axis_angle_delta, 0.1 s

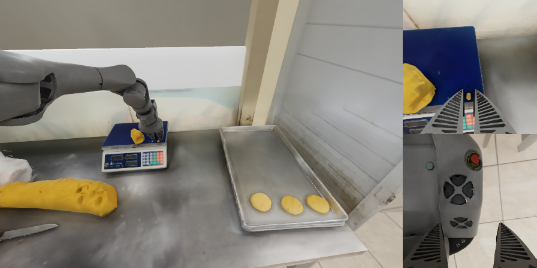R -23 -230 -401, -2 0 -100, 0 -100 0, 119. L 730 243 131, 40 0 -91, 1 -100 1, 21. Base. Camera 55 23 648, 81 -1 -59, -1 -100 0

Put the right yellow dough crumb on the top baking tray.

right position: 0.0 0.0 0.0; gripper: 11.9
left position: 0.0 0.0 0.0; gripper: 2.1
base: 0.0 0.0 0.0
